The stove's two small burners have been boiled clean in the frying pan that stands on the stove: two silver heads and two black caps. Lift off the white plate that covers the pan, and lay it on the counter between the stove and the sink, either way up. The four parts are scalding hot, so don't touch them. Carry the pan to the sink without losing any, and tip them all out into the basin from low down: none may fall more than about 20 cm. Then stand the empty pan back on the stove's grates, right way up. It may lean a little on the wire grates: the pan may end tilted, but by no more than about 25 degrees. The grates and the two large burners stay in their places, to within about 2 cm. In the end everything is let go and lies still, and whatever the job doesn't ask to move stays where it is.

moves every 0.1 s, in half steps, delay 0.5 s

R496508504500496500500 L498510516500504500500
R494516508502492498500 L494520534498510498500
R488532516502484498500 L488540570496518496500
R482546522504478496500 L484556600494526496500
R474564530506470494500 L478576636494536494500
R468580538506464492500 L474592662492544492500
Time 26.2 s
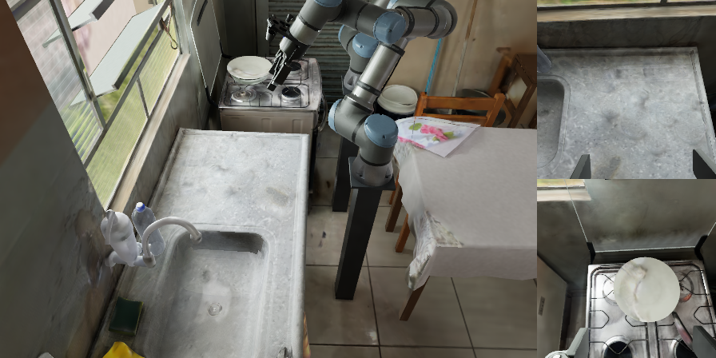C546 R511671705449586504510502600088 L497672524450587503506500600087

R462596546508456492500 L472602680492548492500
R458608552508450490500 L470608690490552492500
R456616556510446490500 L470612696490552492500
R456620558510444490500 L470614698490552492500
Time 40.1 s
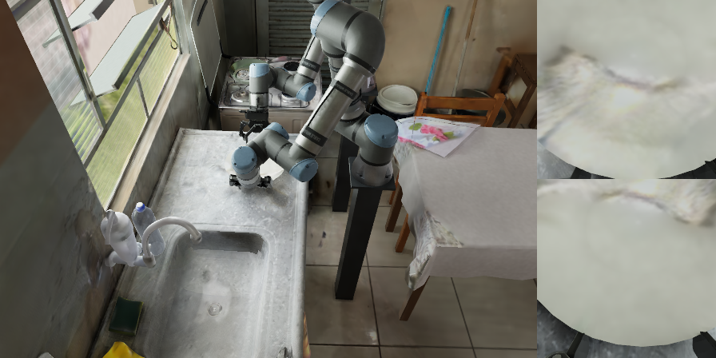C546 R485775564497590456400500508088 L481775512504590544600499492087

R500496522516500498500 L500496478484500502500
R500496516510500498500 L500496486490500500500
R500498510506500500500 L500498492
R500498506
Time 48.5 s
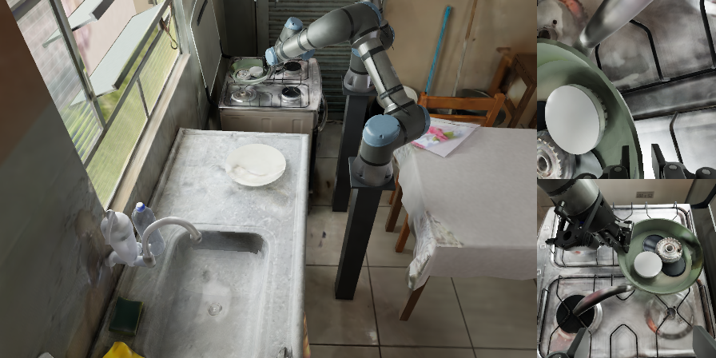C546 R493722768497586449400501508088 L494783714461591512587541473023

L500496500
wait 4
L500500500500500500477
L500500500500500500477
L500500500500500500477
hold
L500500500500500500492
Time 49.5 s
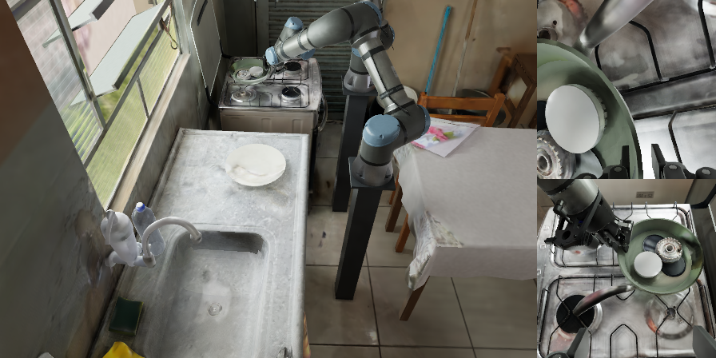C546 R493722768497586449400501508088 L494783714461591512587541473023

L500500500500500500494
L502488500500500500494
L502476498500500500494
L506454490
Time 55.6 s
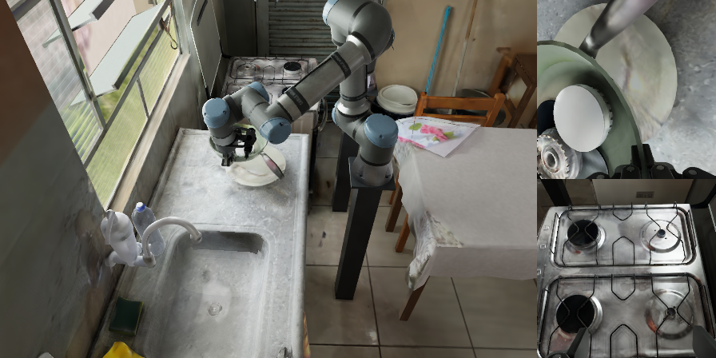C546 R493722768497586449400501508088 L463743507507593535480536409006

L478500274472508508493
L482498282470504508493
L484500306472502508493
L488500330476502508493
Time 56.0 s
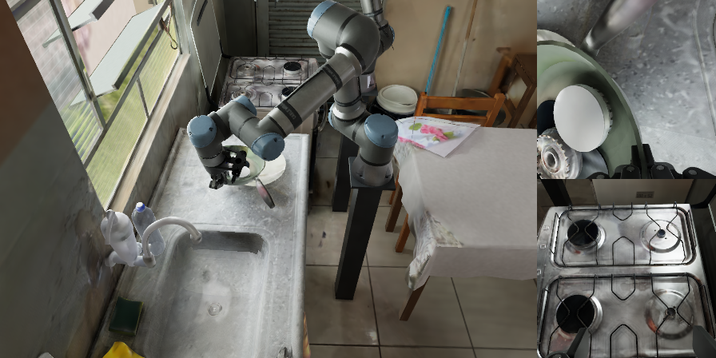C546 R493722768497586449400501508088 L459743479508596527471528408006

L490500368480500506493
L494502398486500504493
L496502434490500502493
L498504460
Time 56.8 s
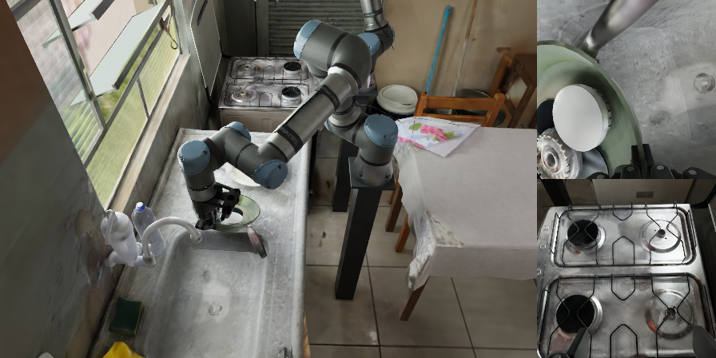C546 R493722768497586449400501508088 L455742440503600508467508406006

L500504500
hold
hold
hold
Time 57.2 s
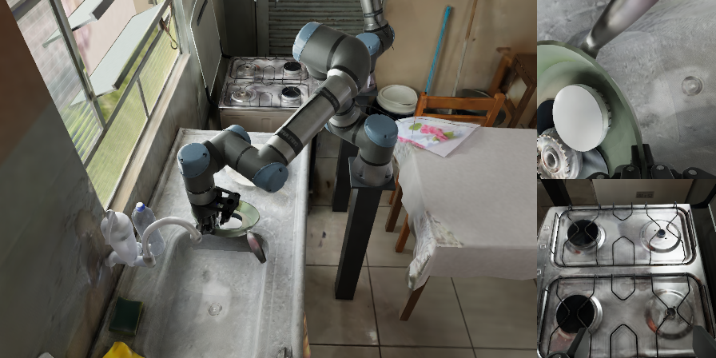C546 R493722768497586449400501508088 L455742438503600506467507406006

hold
hold
L498494492494500502493
L498490480488500506493
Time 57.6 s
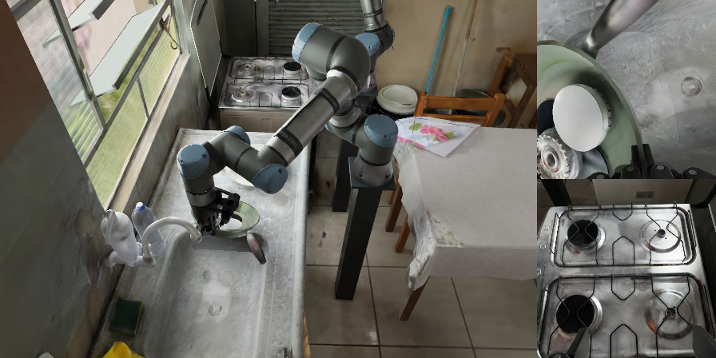C546 R493722768497586449400501508088 L455742437503600506467507406006

L496480458474500510493
L494470442462500514493
L494462424450500518493
L492456414444500520493
L492462410440500522493
L492468408438500522493
L492482412436500522493
L494496414436500524493
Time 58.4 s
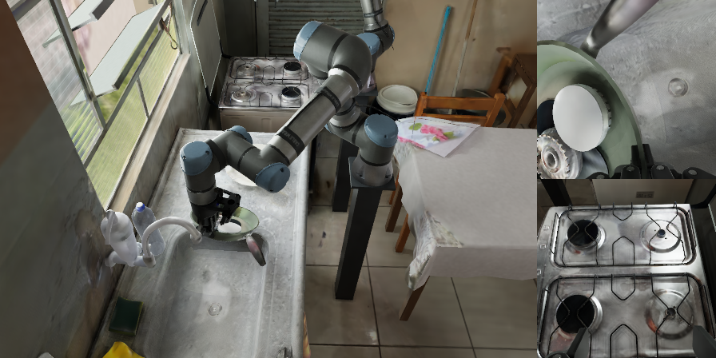C546 R493722768497586449400501508088 L455740432499600495467495406006

L494502426438500522493
L496504434440500522493
L498506448444500520493
L498504460446500518493
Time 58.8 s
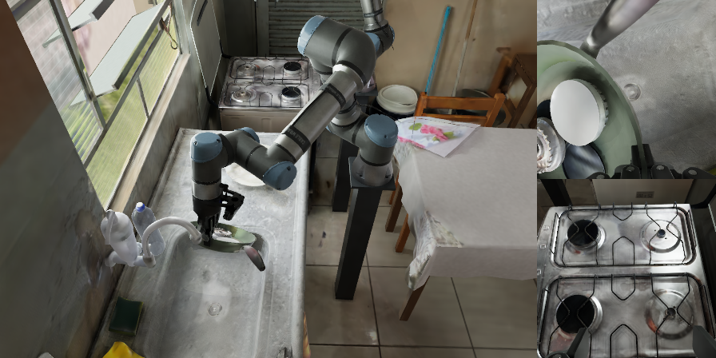C546 R493722768497586449400501508088 L454737421490595471469470410006

L498500470448500518493
L498496478450500518493
L500490486452500516493
L500484490454500516493
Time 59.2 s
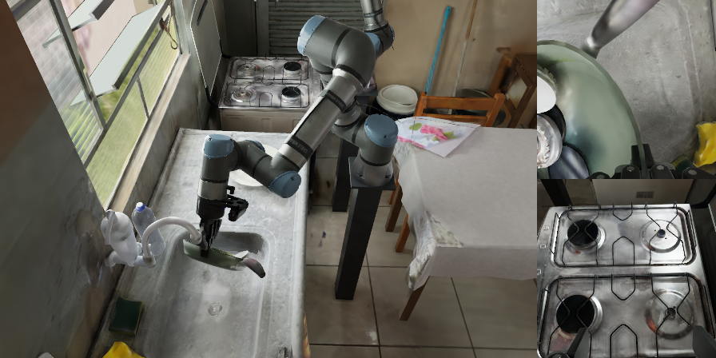C546 R493722768497586449400501508088 L453737412481582446473443423006

L502480496454500516493
L502478498454500516493
L502476502452500518493
L502474506452500518493
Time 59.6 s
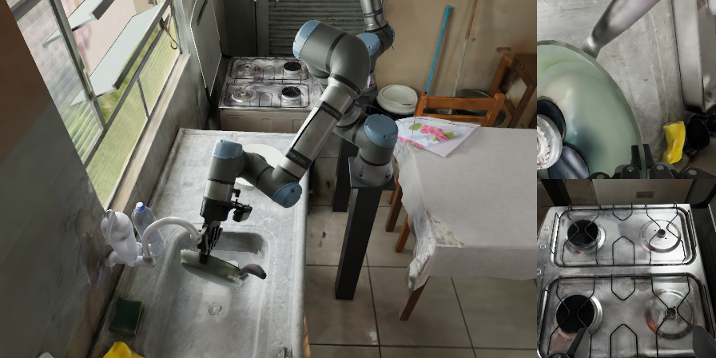C546 R493722768497586449400501508088 L452737408475567430478426437006

L502474508452500518493
L502474510452500518493
L502478510458500514494
L504480510466500512494
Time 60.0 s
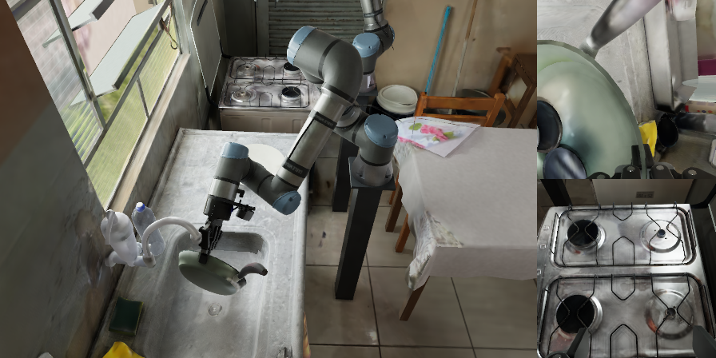C546 R493722768497586449400501508088 L452735408472553420482415450006

L504486508476498508493
L502490504484498506494
L502494502492498504494
hold
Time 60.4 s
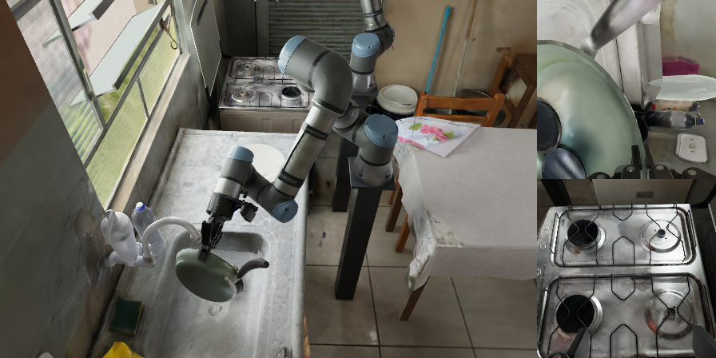C546 R493722768497586449400501508088 L452732408468534411489406468006

hold
hold
hold
hold
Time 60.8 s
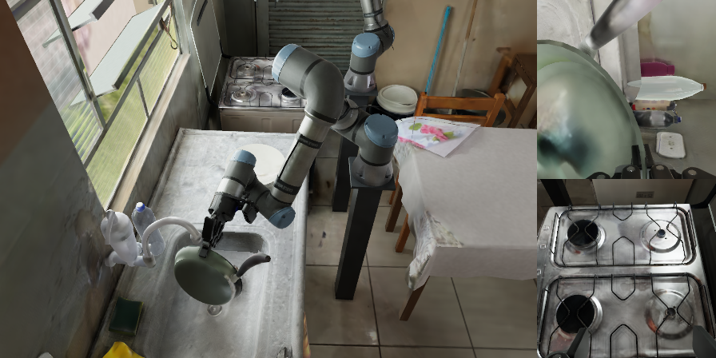C546 R493722768497586449400501508088 L452731409468525409492403477006

hold
hold
hold
hold
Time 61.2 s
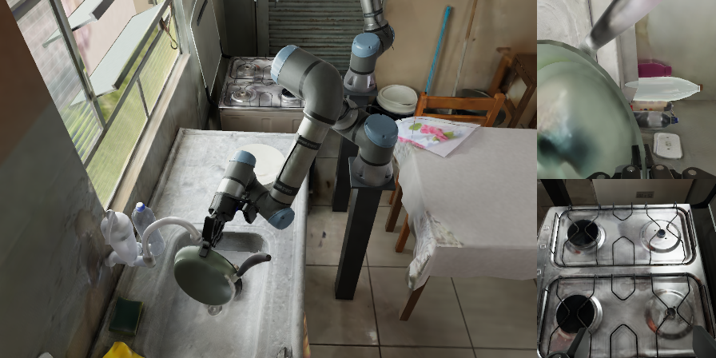C546 R493722768497586449400501508088 L453731409468524408492403477006

L500498508506502496494
L500496514514502494494
L502492530528502490494
L502486542540500486494
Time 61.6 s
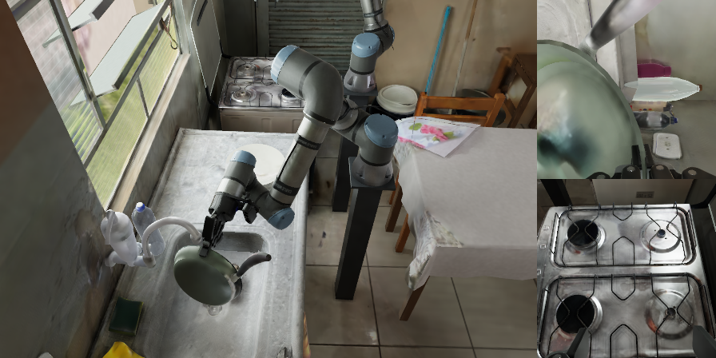C546 R493722768497586449400501508088 L453731409468524408493403477006

L506482558556500480494
L508480572568500476494
L510480590578500472494
L514482604584500470494
L516488626588498470494
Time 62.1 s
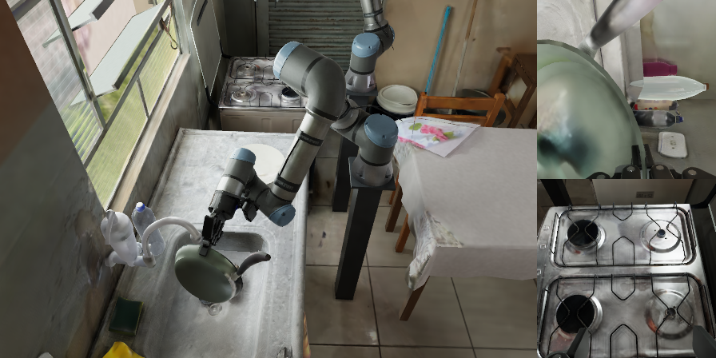C546 R493722768497586449400501508088 L452730412469534411489406468006

L520492644588498468494
L522500668590498468494
L524508686590498468494
L524516706590500468494
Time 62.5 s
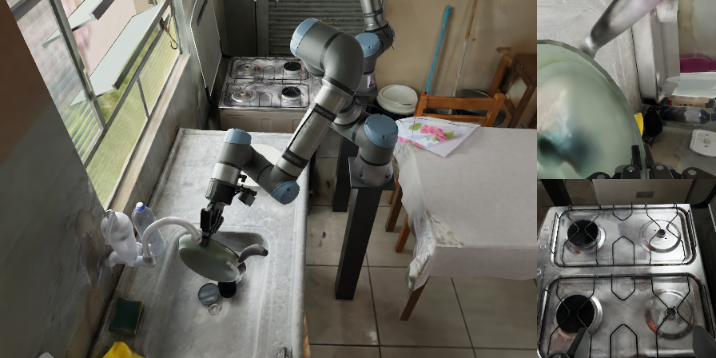C546 R493722768497586449400501508087 L453729421474562426479422441006

L526522720588500468494
L528526730586500470494
L528528736584498470494
L534530736576498472494
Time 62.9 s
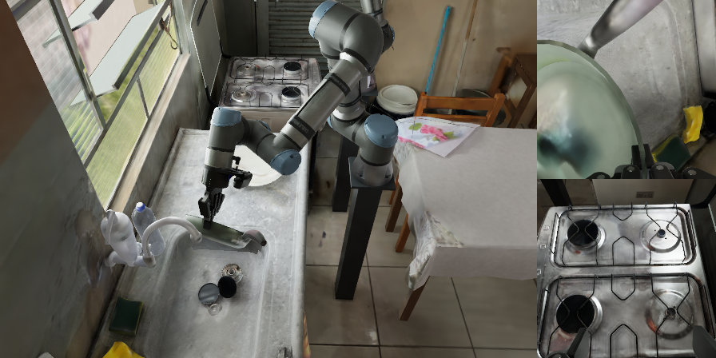C546 R493722768497586449400501508087 L454729439484588455471452417006

L538530736570496476494
L546530734560494478494
L552530732552494482494
L560532730542492486494
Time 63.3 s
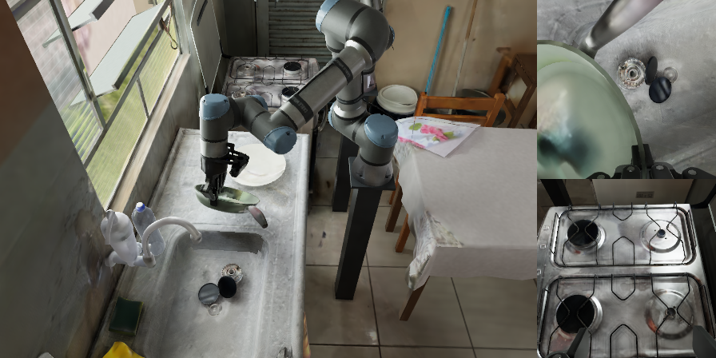C546 R493722768497586449400501508087 L457732462495599485467484407006

L566532728534490488494
L574530724524490492494
L578530722518488494494
L582530720514488494494
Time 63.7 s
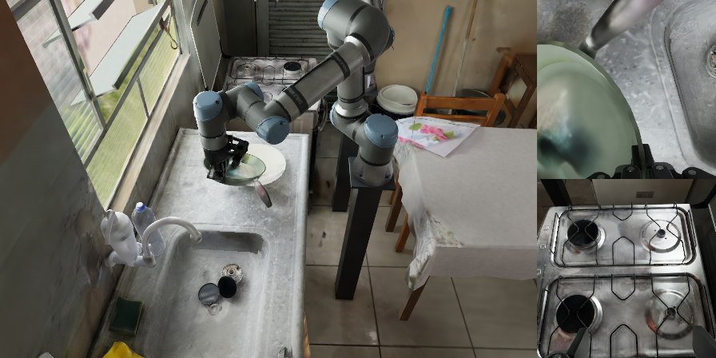C546 R493722768497586449400501508087 L462737494505599515469516406006

L584532720510488496494
L584532718510488496494
L586532718510488496494
L586532718510488496494
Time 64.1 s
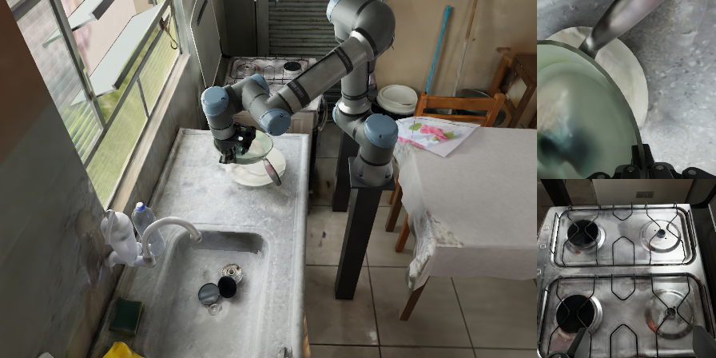C546 R493722768497586449400501508087 L470741521508596527474528408006

L586532718508488496494
L586532718508488496494
L586532718508488496494
L586532718508488498494
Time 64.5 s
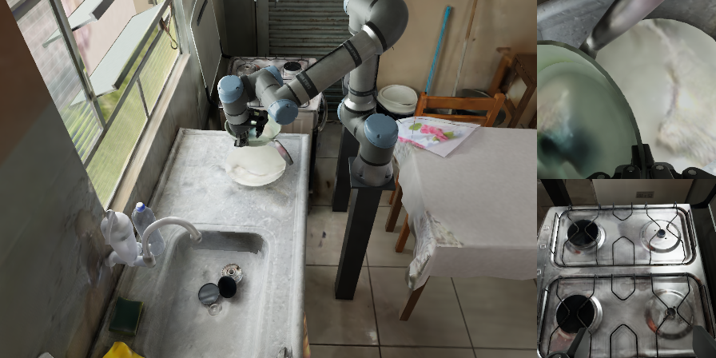C546 R493722768497586449400501508087 L478744544508595531478532408006

L586532718510488498494
L586532718510488498494
L586532718510488496494
L584532716508488496494
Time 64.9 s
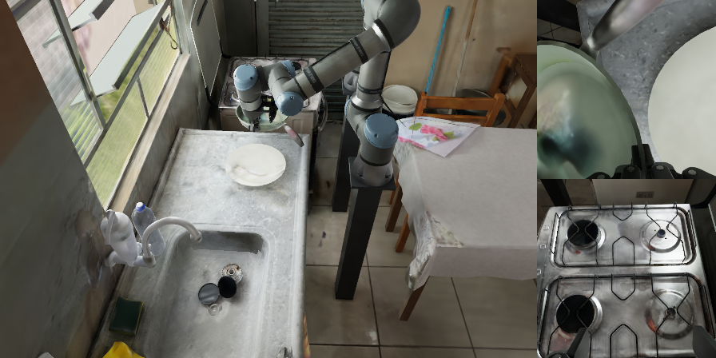C546 R493722768497586449400501508087 L488748570508594534483535408006

L582534716508490496494
L578536714506490496494
L572538712506492498494
L566542710504494498494
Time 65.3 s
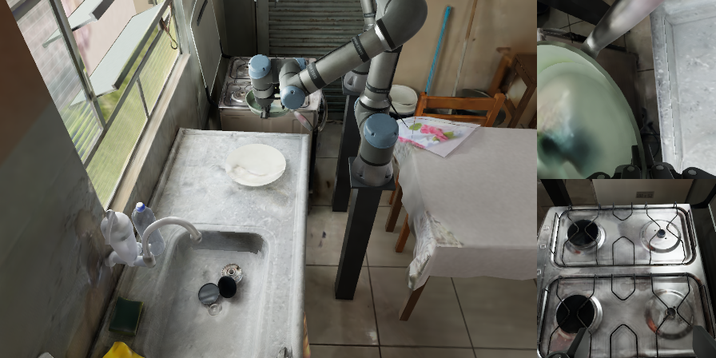C546 R493722768497586449400501508087 L499752599507592539489539409006

L558542708
L554544706
L550546704
L544558690
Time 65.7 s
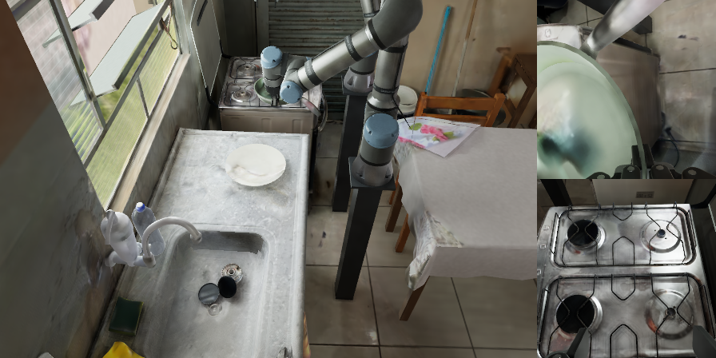C546 R493722768497586449400501508087 L506756622507591541493541409006

L540568678
L530586630
L522600590
L514594552
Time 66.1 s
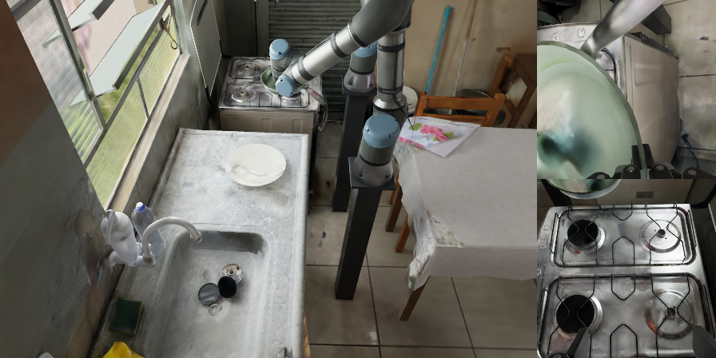C546 R493722768497586449400501508087 L514762649506591542495542409006

L508584526
L504564512
L502548506
L502532502
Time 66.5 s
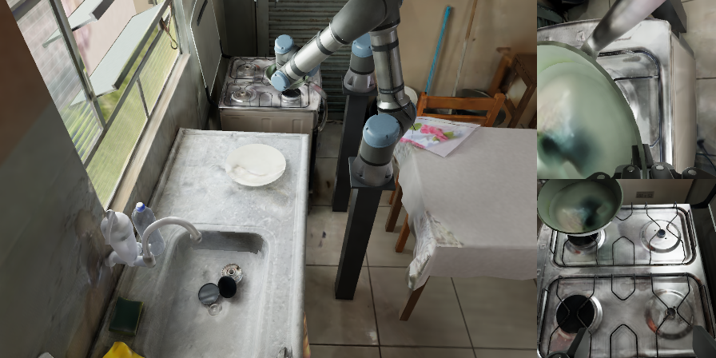C546 R493722768497586449400501508087 L517769666506591542495542410006

L502520500
L502512500
L502506498
hold
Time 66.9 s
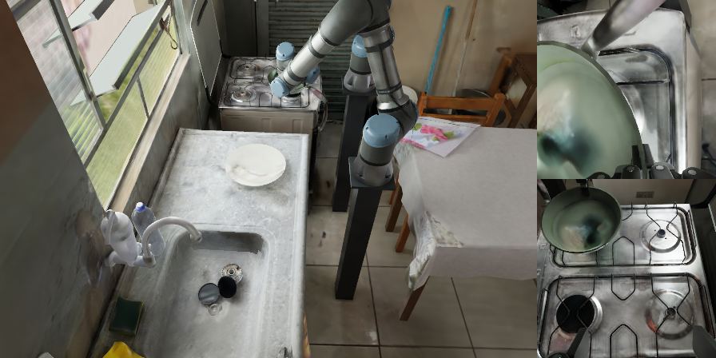C546 R493722768497586449400501508087 L518779669506590542495542410006

hold
hold
hold
L500498500500500500540
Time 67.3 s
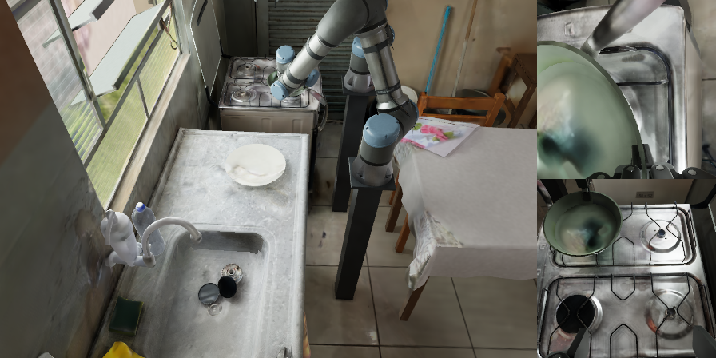C546 R493722768497586449400501508087 L518781669506591542495542410006

L500498500502500500540
L498482492502500500540
L496466486502500500540
L494434472500500500540
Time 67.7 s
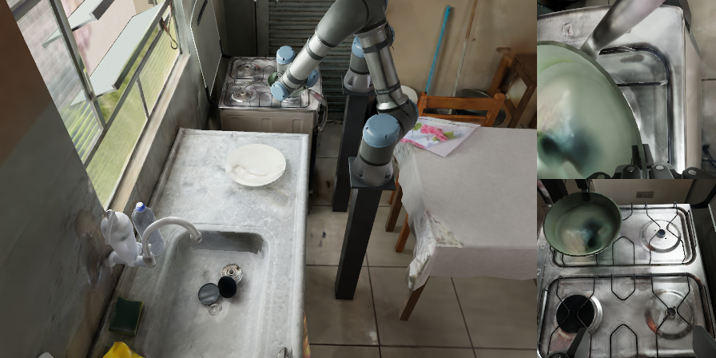C546 R493722768497586449400501508087 L518781669506591542495542410006

L492408458500500500540
L492378446500500500540
L492354438500500500540
L494350440500500500529
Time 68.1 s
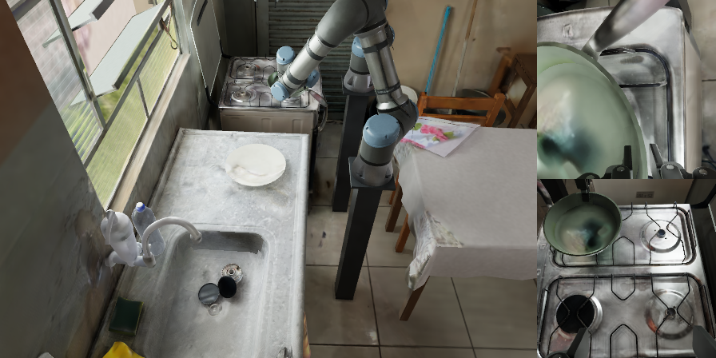C546 R493722768497586449400501508087 L518780668506590543495543410040

L494354442500500500514
L496380452
L496402462
L498434476
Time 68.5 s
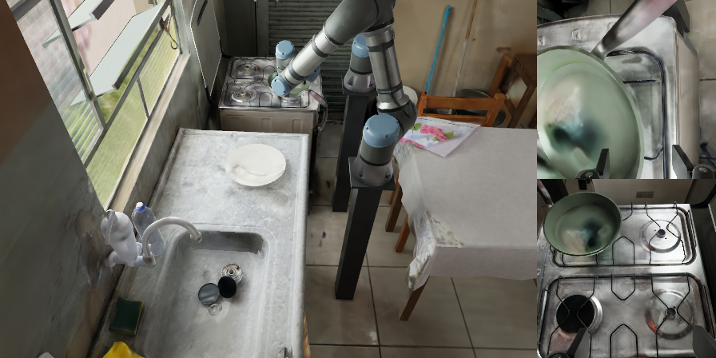C546 R493722768497586449400501508087 L517767663507590543495543410078

L498458486
L498478492
L498488496
L498494498
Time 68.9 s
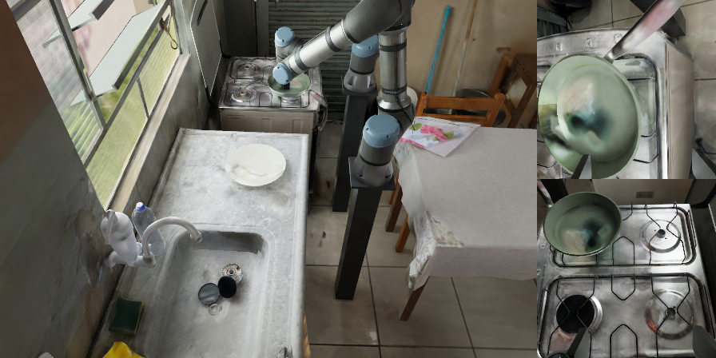C546 R493722768497586449400501508087 L517753657507590543495543410086

L498496500
hold
hold
hold
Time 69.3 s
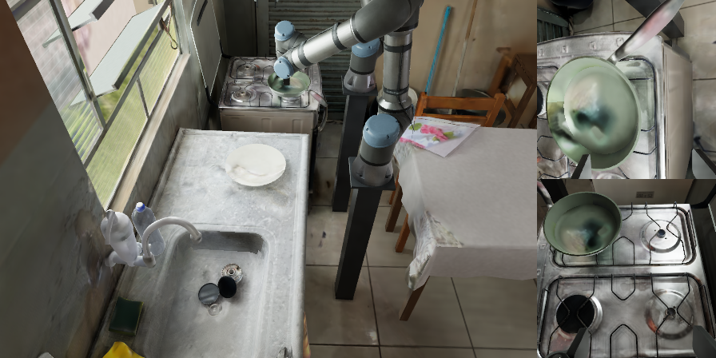C546 R493722768497586449400501508087 L517748655507590543495543410086

hold
hold
hold
hold
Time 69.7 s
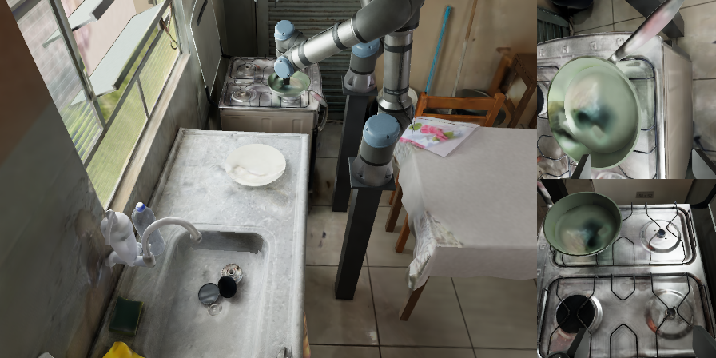C546 R493722768497586449400501508087 L517748655507590543495543410086

hold
hold
hold
hold
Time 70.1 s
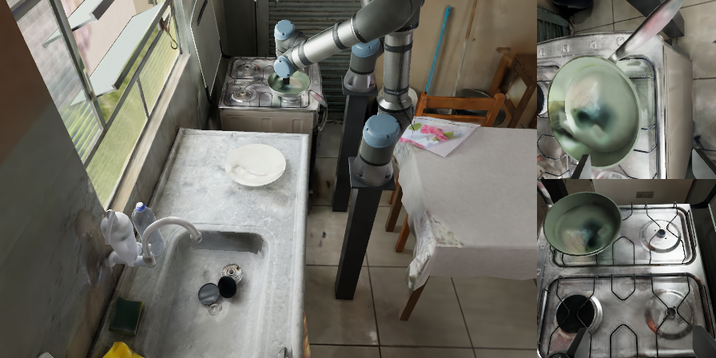C546 R493722768497586449400501508087 L516748655506590543495543410086

hold
hold
hold
hold
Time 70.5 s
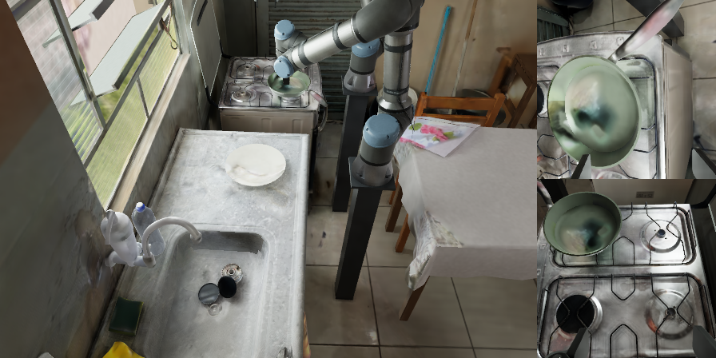C546 R493722768497586449400501508087 L516748655506590543495543410086

hold
hold
hold
hold
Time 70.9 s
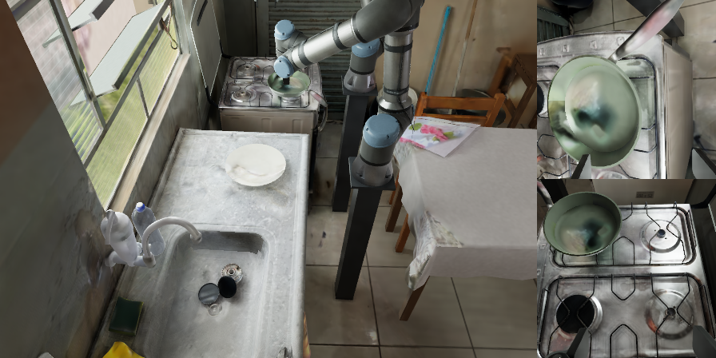C546 R493722768497586449400501508087 L516748655506590543495543410086

done
